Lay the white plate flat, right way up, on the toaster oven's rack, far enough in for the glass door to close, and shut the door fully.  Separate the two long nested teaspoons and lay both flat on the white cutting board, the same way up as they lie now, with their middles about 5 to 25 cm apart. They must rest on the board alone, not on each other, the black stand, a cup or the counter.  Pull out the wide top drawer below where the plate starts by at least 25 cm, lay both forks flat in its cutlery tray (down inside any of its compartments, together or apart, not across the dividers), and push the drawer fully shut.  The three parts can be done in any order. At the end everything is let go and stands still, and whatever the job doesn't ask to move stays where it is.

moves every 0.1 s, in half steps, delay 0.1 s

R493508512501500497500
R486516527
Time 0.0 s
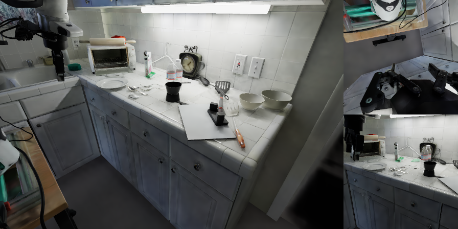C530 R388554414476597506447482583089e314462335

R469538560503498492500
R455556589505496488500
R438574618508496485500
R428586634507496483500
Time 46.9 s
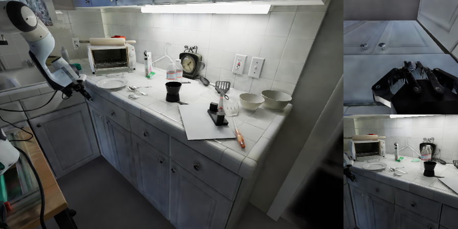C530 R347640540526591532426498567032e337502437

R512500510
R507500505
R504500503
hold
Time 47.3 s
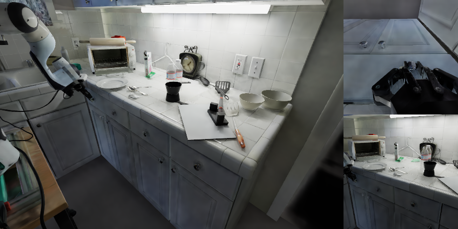C530 R348640541528591531426499567032e337503438

hold
hold
hold
hold
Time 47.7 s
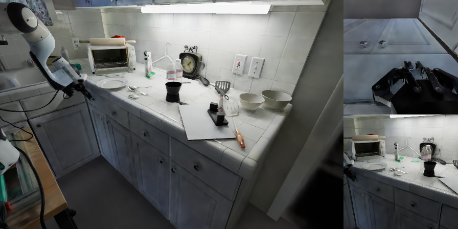C530 R348640541528591531426500567032e337503438

hold
hold
hold
hold
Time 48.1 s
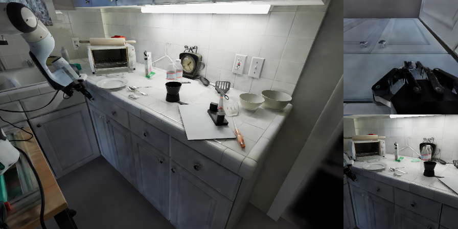C530 R348639541529590531426500567032e336503438

R502500499500500500526
R502500499500500500526
R502500499500500500526
R493506495499500503517
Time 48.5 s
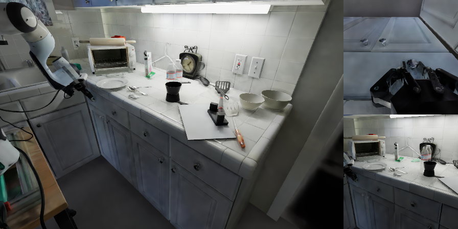C530 R350638542530590532426501567050e336503438

R472494474498506505507
R459478458497512508500
R441434435497524513500
R431392414497536517500
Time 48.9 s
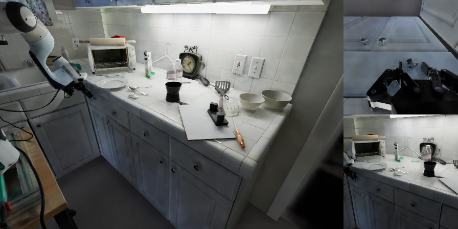C530 R348637542530590531427500568057e336501437

R437346408496544520492
R451314406496548520492
R469300410496550520489
R481298411496550520494
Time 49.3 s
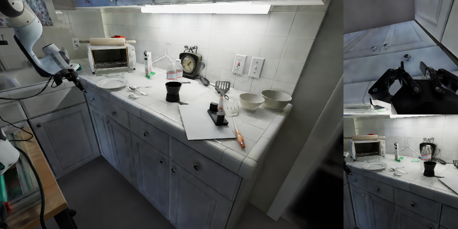C530 R341617536529592525441497581048e335487428

R508308411497554521488
R530322412498558523492
R580362414498560523493
R621398416498560523500
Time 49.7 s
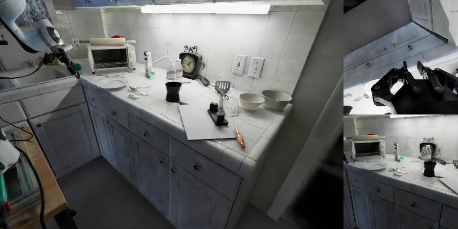C530 R343587527526595517463494593035e337470412

R653448422499558521500
R672484429499554521500
R675506434498548519500
R671512440498546519500
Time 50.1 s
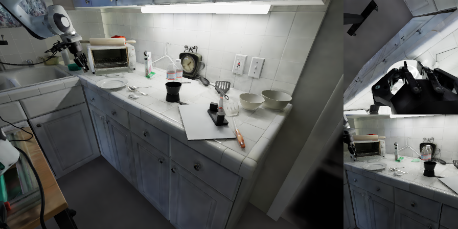C530 R367576518521597509492493599033e344464403

R669510445500544518495
R668506451500544518495
R670504456499544516495
R672504464499544516500
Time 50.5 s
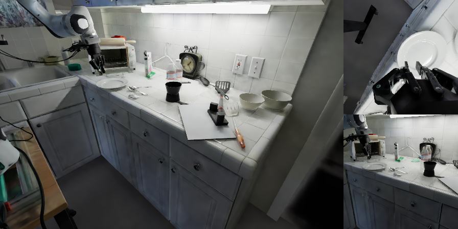C530 R395577508514599504515494599028e351464402

R675508470499544516500
R679514474499544516500
R676526478499546516500
R674538481500546518500
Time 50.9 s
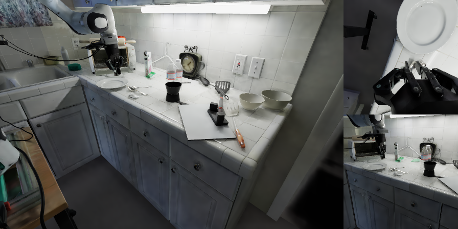C530 R422576500507600501537496593027e359468404

R639572492498536514500
R607600501498524510500
R563610511498512505500
R531610518499506503500
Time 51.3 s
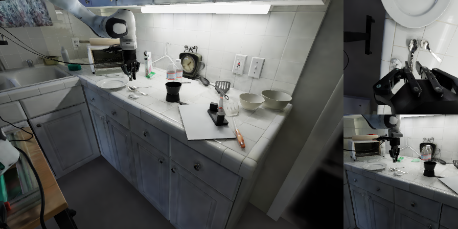C530 R443584495501600499553500585027e368475410

R516586523
R511562522
R509536518506504499500
R508518516506504499500
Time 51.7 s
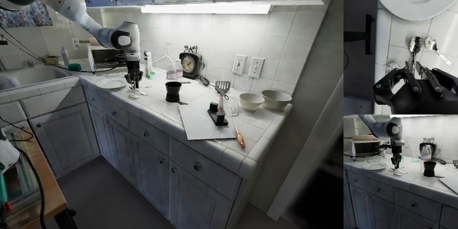C530 R444596495500600497553503585027e372481415

R507510514506504499500
R506508513504504500500
R506508513
R505510511
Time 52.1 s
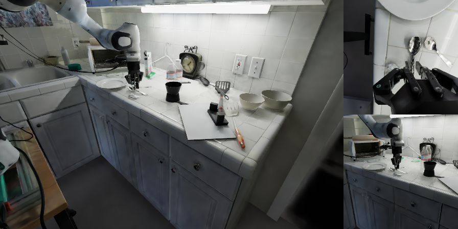C530 R445596496500600498554502584027e372482415

R505510511
R505510506
R504508504
R503504501
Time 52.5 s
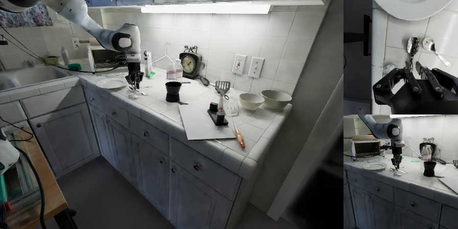C530 R445598497500600499554501584027e372483416

R501500502
hold
R498496501
hold
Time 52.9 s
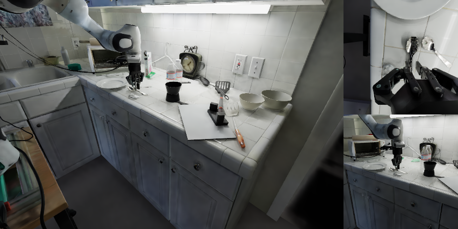C530 R446598497500600500554500584027e373483416

hold
R498500496
R498500496
R498500496
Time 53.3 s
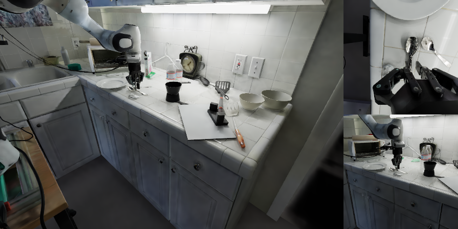C530 R446598498500600500555500584027e373483416

R498500496
R498500496
R498500496
R498500496
R498500496
R498500496
R498500496
R498504496500502500495
R497508495500504500495
R497510495
R500512496
R501514497
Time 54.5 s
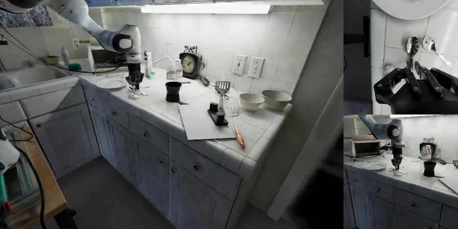C530 R445599497500600499556501583022e373483416

R503516501
R504516503
R504518504
R504518504
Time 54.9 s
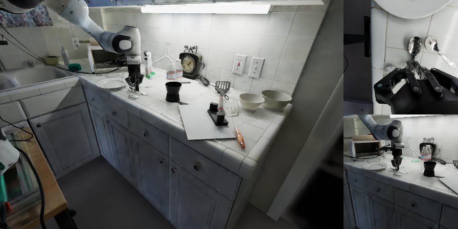C530 R445600496499600498556502583022e373483416

R505518506
R505518506
R505518506
R504518507
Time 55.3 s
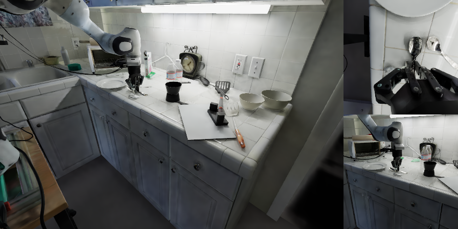C530 R445602496499600498556502583022e373484416

R500500500500500500500
hold
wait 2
R500500500500500500478
R500500500500500500478
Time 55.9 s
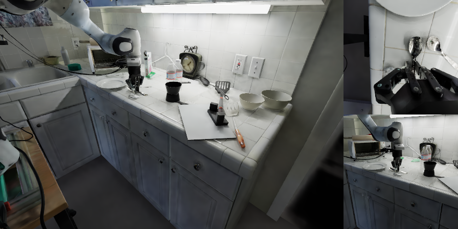C530 R445602496500600498556502583020e373484417

R500500500500500500482
R500500500500500500493
R500500500500500500493
R500500500500500500493
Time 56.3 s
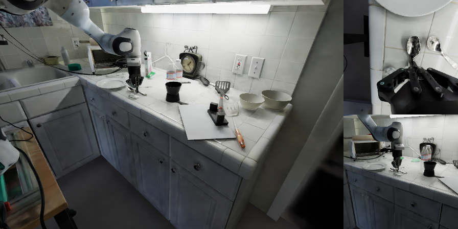C530 R445602496500600498556502583006e373484416

R500484500
R500470500
R500440500
R500412500
R499420498
R501440497
R500468496
